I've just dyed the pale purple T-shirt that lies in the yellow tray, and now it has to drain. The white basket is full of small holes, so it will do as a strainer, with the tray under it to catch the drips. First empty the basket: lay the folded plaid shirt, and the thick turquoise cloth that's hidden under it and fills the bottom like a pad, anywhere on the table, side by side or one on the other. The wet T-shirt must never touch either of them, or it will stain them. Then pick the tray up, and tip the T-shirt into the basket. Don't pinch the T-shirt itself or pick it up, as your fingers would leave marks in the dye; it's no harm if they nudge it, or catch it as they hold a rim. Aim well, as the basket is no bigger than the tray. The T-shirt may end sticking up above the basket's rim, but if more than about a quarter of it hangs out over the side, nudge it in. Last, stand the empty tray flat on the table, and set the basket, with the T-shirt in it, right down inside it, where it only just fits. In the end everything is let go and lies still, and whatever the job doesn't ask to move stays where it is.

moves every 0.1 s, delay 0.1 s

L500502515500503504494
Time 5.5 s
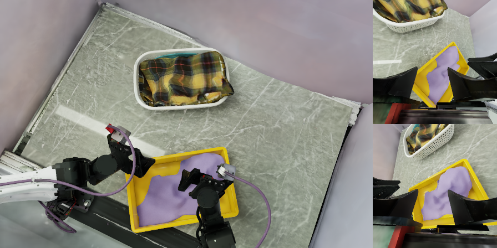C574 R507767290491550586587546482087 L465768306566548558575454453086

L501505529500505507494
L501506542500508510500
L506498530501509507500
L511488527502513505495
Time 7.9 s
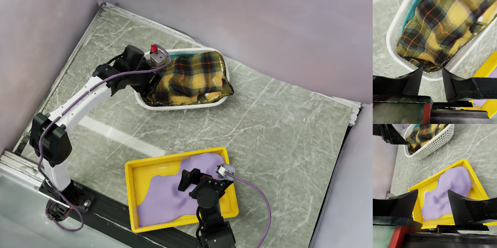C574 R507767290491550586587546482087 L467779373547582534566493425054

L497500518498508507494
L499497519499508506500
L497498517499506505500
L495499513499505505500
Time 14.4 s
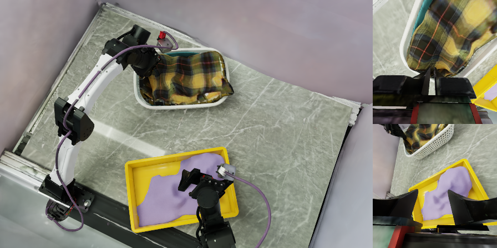C574 R507767290491550586587546482087 L466780385541588524559495420009

L504428500506494478492
L502430499506492479492
L502430499506491479492
L500420497508488477492
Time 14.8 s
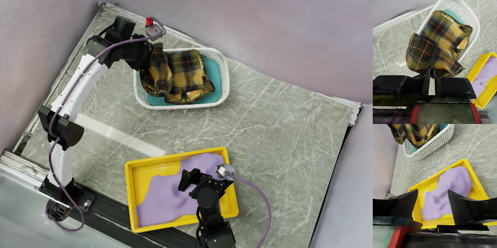C574 R507767290491550586587546482087 L467760384556577530563484424009

L496407495510485476492
L496424498510488481492
L492426497510486482492
L490430499509484483492
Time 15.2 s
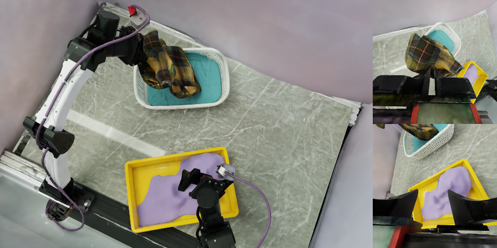C574 R507767290491550586587546482087 L466739381564564541568476431009

L479435501508479485492
L467435503509476487492
L456446508508475492492
L449461511507475496492
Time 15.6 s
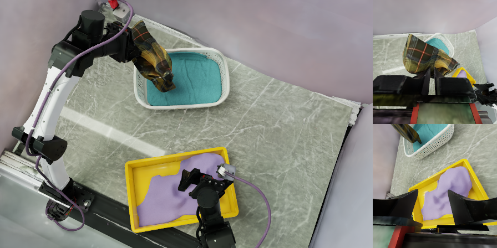C574 R507767290491550586587546482087 L461725379564556552575469442009

L449478513504476499492
L447489512502477502492
L446495510501477503492
L445496508500478504492
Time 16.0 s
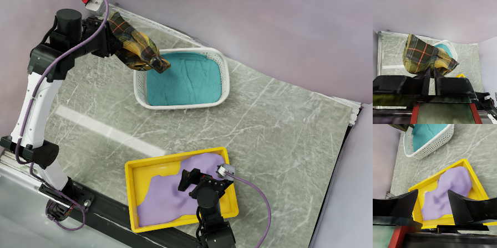C574 R507767290491550586587546482087 L448719381553555565585468458009

L444495508500478504492
L444493507501478504492
L445493507501478504492
L444492506502478505492
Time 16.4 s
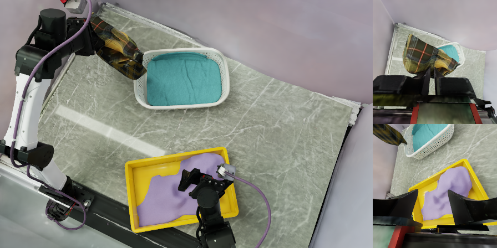C574 R507767290491550586587546482087 L433720383538559571592469476009

L443492505501478505492
L443492505501478505492
L443494504501479506492
L443494503501479506492
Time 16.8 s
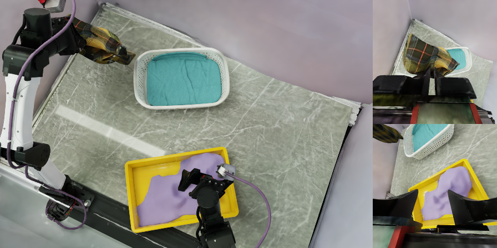C574 R507767290491550586587546482087 L418722384523564573596472494009

L450495503501481506492
L459505497499485507492
L467516493497488507492
L474521491496491507492
